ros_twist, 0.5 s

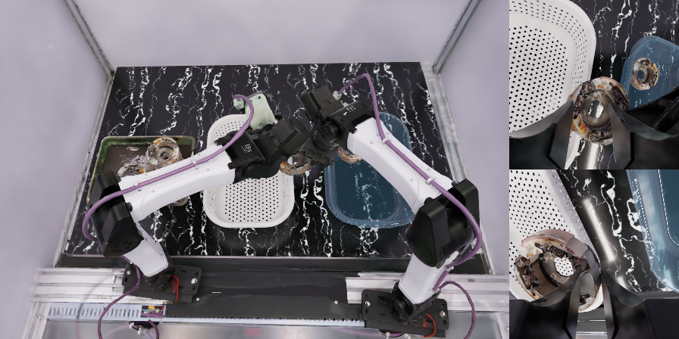R 308 -43 175, 35 15 -92, -27 -93 -26, 23. L 310 37 233, 81 2 -58, 29 -88 37, 41. Camera -161 -2 973, 47 10 -88, 13 -99 -4

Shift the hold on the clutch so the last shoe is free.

right_twist: {linear: {x: 0.025, y: 0.006, z: 0.003}, angular: {x: -0.04, y: -0.02, z: 0.68}}
right_gripper: {position: 0.000}
left_twist: {linear: {x: 0.042, y: -0.014, z: 0.038}, angular: {x: -0.03, y: -0.08, z: -0.63}}
left_gripper: {position: 0.041}
